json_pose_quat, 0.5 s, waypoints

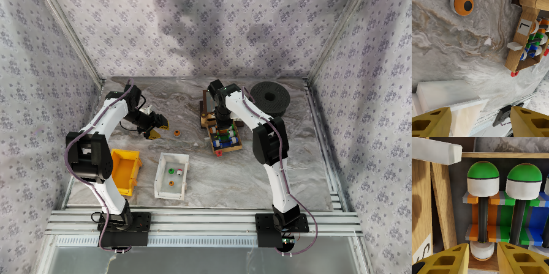R 416 -80 83, 11 3 -99, -97 -23 -11, 22. L 334 171 149, -2 -62 -79, 33 -75 57, 46. Camera -138 -15 952, 49 1 -87, 1 -100 0
{"right": {"position": [0.416, -0.080, 0.083], "rotation": [0.043, -0.784, 0.618, -0.034], "gripper": 0.022}, "left": {"position": [0.334, 0.171, 0.149], "rotation": [0.319, 0.932, 0.156, -0.065], "gripper": 0.046}}

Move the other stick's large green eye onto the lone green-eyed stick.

{"right": {"position": [0.417, -0.082, 0.067], "rotation": [0.036, -0.780, 0.625, -0.028], "gripper": 0.023}, "left": {"rotation": [0.319, 0.932, 0.158, -0.067]}}
